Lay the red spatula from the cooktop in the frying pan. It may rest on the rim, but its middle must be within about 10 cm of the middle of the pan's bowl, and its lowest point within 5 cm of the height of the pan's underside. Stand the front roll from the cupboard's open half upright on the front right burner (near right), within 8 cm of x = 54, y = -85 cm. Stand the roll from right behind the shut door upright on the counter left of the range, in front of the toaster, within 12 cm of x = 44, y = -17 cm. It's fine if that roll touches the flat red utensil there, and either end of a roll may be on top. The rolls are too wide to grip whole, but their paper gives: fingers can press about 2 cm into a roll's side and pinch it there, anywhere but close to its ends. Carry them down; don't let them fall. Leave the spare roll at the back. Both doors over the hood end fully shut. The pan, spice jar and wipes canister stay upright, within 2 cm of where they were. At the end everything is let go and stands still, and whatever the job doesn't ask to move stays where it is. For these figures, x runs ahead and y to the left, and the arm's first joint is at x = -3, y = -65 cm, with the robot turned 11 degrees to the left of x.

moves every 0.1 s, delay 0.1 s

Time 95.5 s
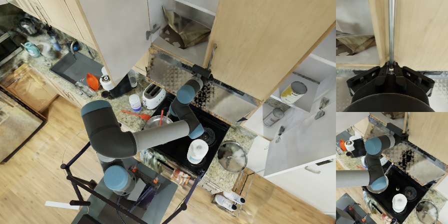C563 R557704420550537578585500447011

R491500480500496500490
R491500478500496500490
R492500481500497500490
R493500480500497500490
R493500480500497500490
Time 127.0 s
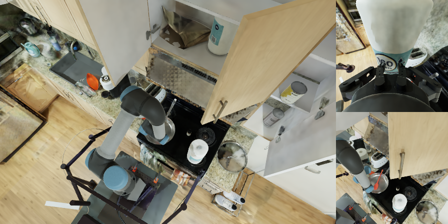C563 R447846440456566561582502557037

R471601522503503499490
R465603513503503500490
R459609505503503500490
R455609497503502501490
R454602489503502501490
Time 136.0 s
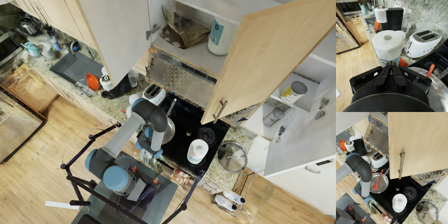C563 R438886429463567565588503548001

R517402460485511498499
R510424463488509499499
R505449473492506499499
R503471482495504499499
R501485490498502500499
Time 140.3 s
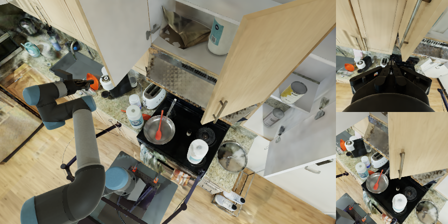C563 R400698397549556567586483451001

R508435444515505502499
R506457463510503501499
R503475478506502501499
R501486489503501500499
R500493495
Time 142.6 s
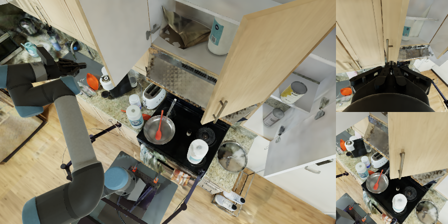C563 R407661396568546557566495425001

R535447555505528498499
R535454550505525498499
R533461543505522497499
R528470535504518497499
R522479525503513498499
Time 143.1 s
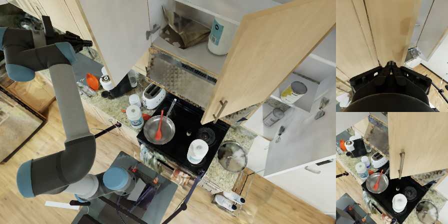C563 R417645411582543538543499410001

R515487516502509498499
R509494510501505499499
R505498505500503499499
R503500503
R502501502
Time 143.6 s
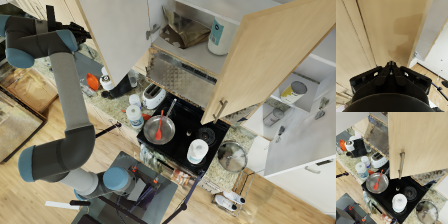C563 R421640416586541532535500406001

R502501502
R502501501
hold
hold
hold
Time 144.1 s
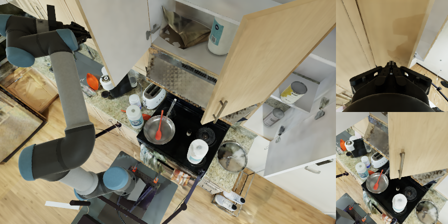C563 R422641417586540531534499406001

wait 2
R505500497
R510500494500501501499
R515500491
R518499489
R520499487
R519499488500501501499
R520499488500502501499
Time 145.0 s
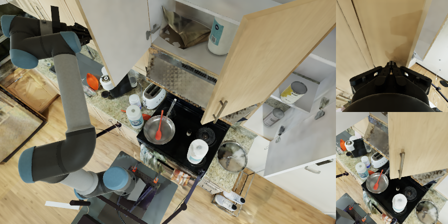C563 R426641415586541530533499406001

R521499488
R522499488500503501499
R522499488500503501499
R523498488500503501499
R523498488500503501499
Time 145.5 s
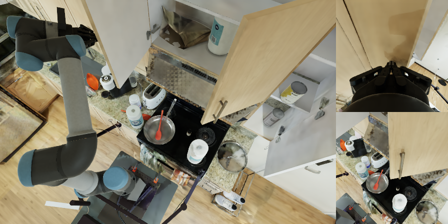C563 R432641411587542527530499405001

R523498488500503501499
R522499488
R522499489500503501499
R523499491
R523499492
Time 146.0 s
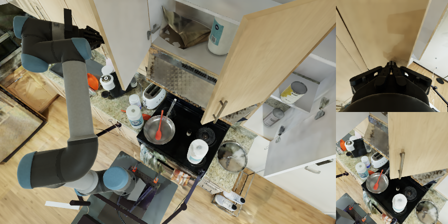C563 R439641408587542525527499404001

R524499493500502501499
R524499493
R525499494500502501499
R525498494
R523498494500502501499
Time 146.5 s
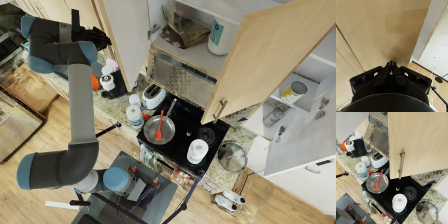C563 R447641407587543522525499403001

R523498496
R523499497500501502499
R524499499
R524499499
R524499500500499502499
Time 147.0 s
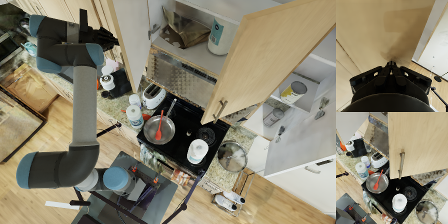C563 R453641406587544521524499403001

R524499500
R524499500
R523499500500498502499
R523499501
R523498503500497502499
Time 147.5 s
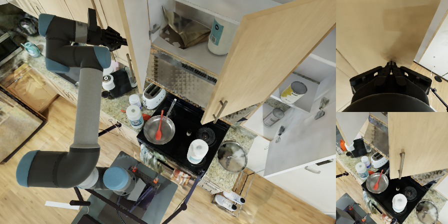C563 R460641406586546522525499403001

R523498504500497502499
R523498504500497502499
R523499504500496502499
R523499504500496502499
R523499505500496502499
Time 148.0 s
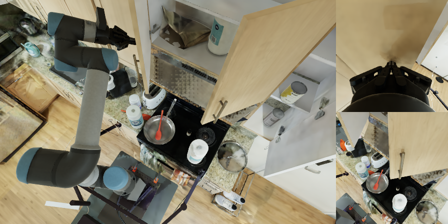C563 R468641408585548524527499404001

R522499504500497501499
R522498505500496501499
R522498506500496501499
R522498506500495501499
R522498507500495501499
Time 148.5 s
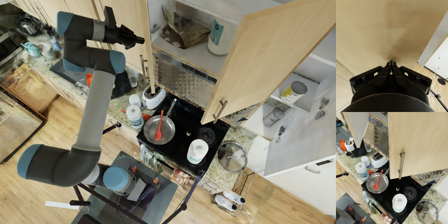C563 R475641409583549527531499405001

R522499507500495502499
R522499507500495502499
R522499508499495502499
R521499508499495501499
R521499509499495501499
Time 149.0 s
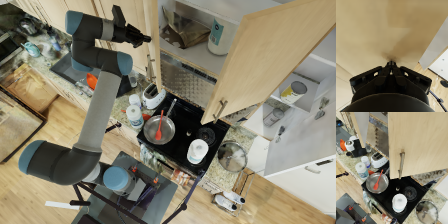C563 R481641411581550531536500407001

R521499509500495501499
R521499510500495501499
R522499511500495501499
R522499511500495502499
R522499511499495502499
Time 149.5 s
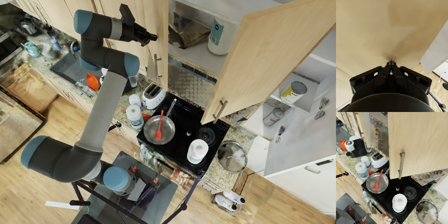C563 R488641414578552534540500408001

R522499511499494502499
R521499510499495501499
R521499511499494501499
R521499511500495501499
R521499512500494501499
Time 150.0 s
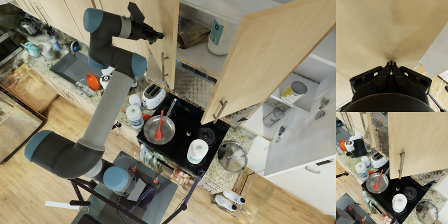C563 R495641417576554538545499411001

R521499512500494501499
R521499512499494501499
R522499512499494501499
R522499512499495501499
R521499511499495501499
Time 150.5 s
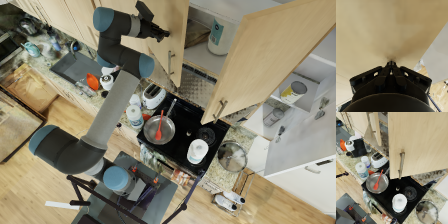C563 R501641420573555542550499413001

R520499511500495502499
R520499512500495502499
R520498512500495502499
R521499512499495501499
R521499512499495501499
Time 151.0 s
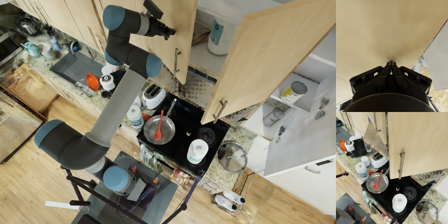C563 R508641423569556545554500416001

R521499512499495501499
R521499513499495501499
R520499512499495501499
R520499512499495501499
R520500512499495501499
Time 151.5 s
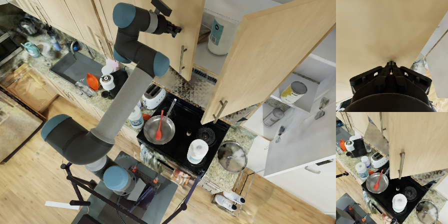C563 R514641427567557548558500419001

R521500513499495501499
R521500513499495502499
R521500513499496502499
R521500513499496502499
R521499513499496501499
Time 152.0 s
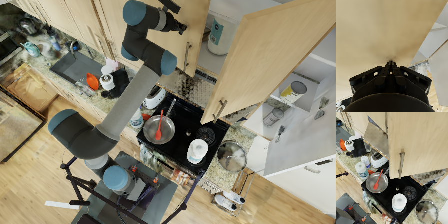C563 R520641430563559550562500422001

R518499511499496501499
R517499511499496501499
R515500510499496501499
R515500510499496501499
R514500510499496501499
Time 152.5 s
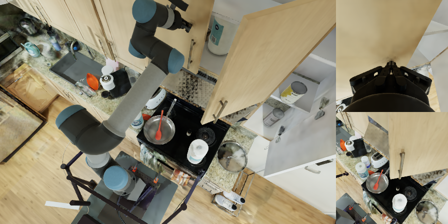C563 R526641433561560552565500424001

R513500509499497501499
R511500508499497501499
R509500507
R507500508
R506500508
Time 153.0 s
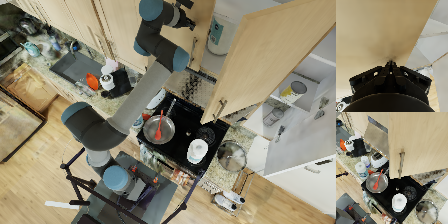C563 R530641436558561553567500426001

R505500508
R504499507
R503499505
R501499503
R500499501
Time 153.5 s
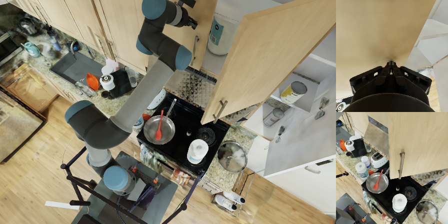C563 R532641438558562553568500426001

R498498499
R498498498
R497497497
R497497496
R496496495
R496496495
R496496495
R496496495
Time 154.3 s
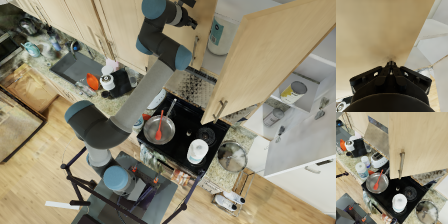C563 R531641437558562553568500426001

R496496494
R496496494
R496496494
R496496495
R496496495
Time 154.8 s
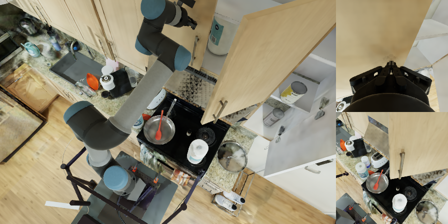C563 R531640436558562553568500426001

R496495495
R496496495
R496496496
R497497496
R497497497
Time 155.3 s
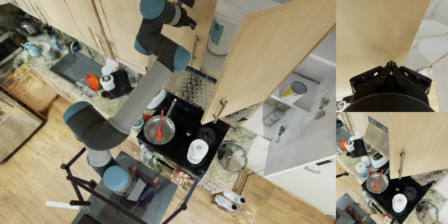C563 R530640435558562553568500426001

R498497497
R498498498
R498498498
R498498498
R499499499
hold
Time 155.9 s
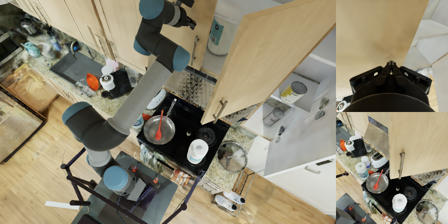C563 R530639435558562553568500427001

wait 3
R503502494499500500499
R509505474497499501499
R517510445493498501499
R521517411490496502499
R520526379488494504499
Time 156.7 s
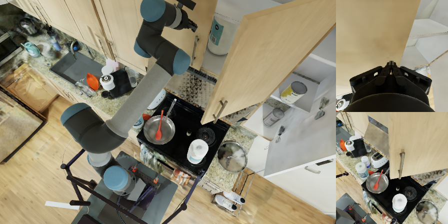C563 R531640429557563552568498427001

R514523398490495503499
R504531382490493505499
R491541372491493505499
R489535397494494504499
R476546390495493505499
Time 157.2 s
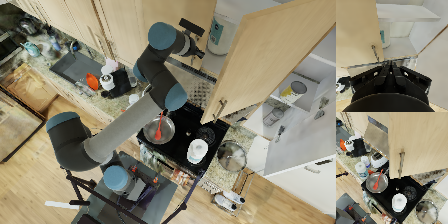C563 R534648394551571548573494432001

R464556392498493504499
R468547416499494504499
R460555419501494503499
R456561428503495501499
R453567436505495500499
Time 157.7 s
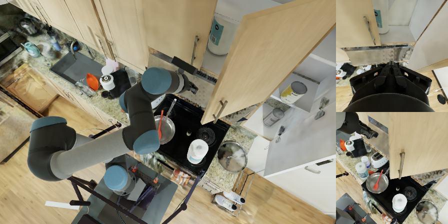C563 R524663364545575549578495437001

R456567446506496498499
R463560460507497497499
R473547474506498497499
R484531485504499498499
R491519492
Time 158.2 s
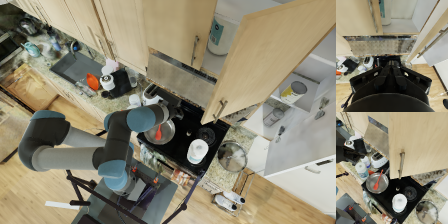C563 R512681349544571555580497440001

R496510496
R498505498
R499502499
hold
hold
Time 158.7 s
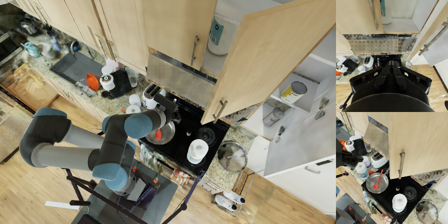C563 R510684348544570556580497441001

hold
R508502498
R530509491499497501499
R560521479499494502499
R591535464498491503499
R616550448499489503499
R596542455500491502499
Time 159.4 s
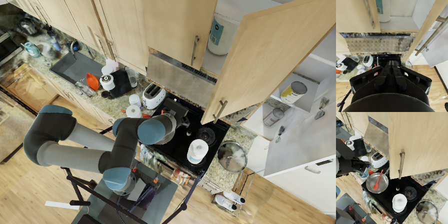C563 R522689343540571558583498444001

R601552445501490502499
R597558440502491501499
R575547451502493500499
R570548451502493500499
R553539460502495500499
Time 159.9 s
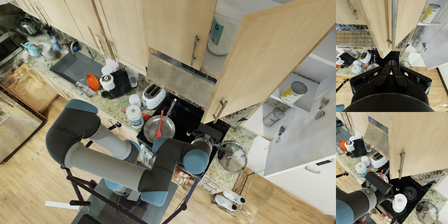C563 R550704327533571562588501452001

R538528471501496500499
R524518481
R514509490
R508504495
R505501498
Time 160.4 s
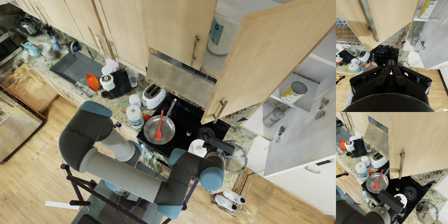C563 R560712318530571564590501456001

R503500499
R502500499
hold
hold
hold
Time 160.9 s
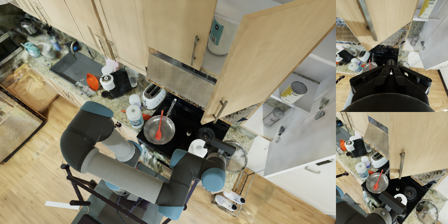C563 R561713318530571564590501456001

R503498505501498500499
R510493518503491499499
R521488536507481499499
R531483558511471498499
R539481578515464498499
R543482592517460497499
R542486598518461497499
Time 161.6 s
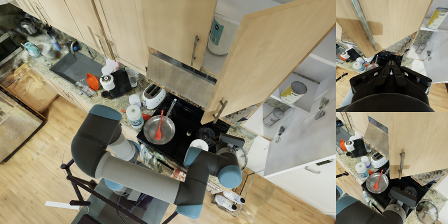C563 R569709329517565574597502476001

R536491593518466497499
R526496576514474498499
R516499553510483499499
R508500532506490500499
R503501518503494500499
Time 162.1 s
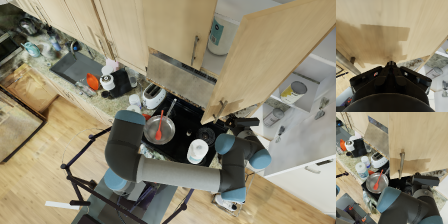C563 R580706353493552585600500508001

R501501510502497501499
R499501506
R499500504
R499500502
R499500501
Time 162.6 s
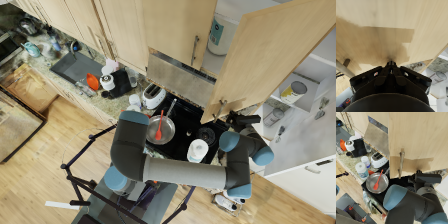C563 R581706356490550586599500512001

hold
hold
R500501501
R500503506498501500499
R500506513495501500499
R501509521493502501499
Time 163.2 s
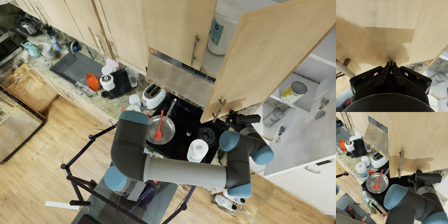C563 R581706357490550586599500512001

R501511530491503501499
R501513538489505501499
R501514547488507501499
R501513554488510500499
R500511560488512500499
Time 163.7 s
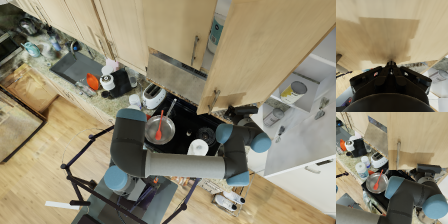C563 R582710366492558581600503508001

R498507564490514499499
R496502567492516498499
R494497568494517497499
R491493568497518497499
R489489566500518497499
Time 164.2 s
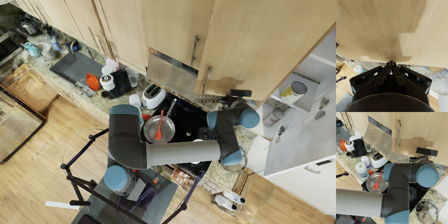C563 R582712385503566575600503494001

R487486562502518497499
R485483556504517497499
R485483548505515497499
R486484539506512498499
R489486528505509498499
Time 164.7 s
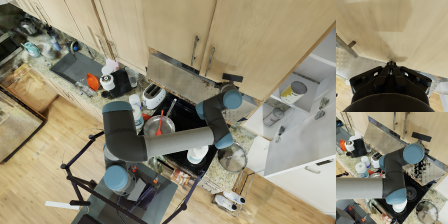C563 R579709404518565574597500476001

R492490517504506499499
R495493509502503499499
R497495504
R498496501
R498496500
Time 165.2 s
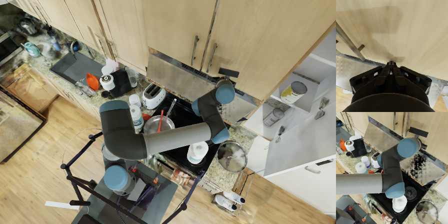C563 R578707410523562575596500471001

R499497500
R499497500
R499497500
R499497500
R499497499
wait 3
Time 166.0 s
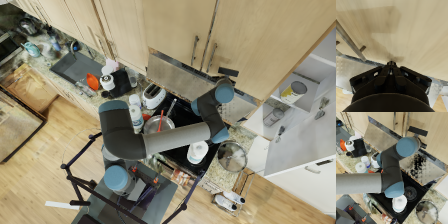C563 R577706410523561575596499471001

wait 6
R498501495
R494500490
R491499485
R489498482
R488497480
R488497481
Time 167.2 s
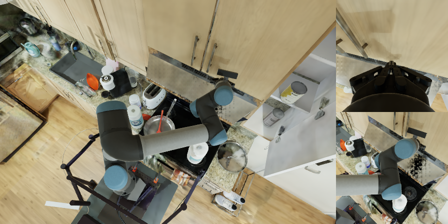C563 R575706406523562575596500471001

R488496481500500500540
R488495481500500500540
R488494480500500500540
R488494481500500500540
R488494482500500500540
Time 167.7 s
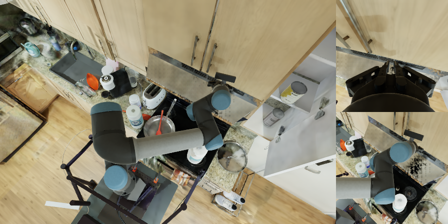C563 R572705401523562575596500471023

R489494483500500500540
R490494484500500499540
R491495486500500499540
R493496489500500499531
R493492490500500500516
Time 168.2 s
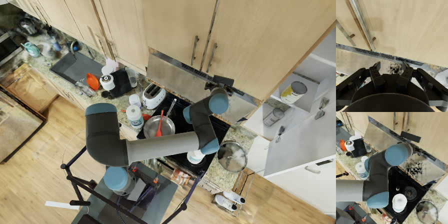C563 R568704396523562575596500470075

R493488490
R493484489
R492481488
R492479488
R494483491
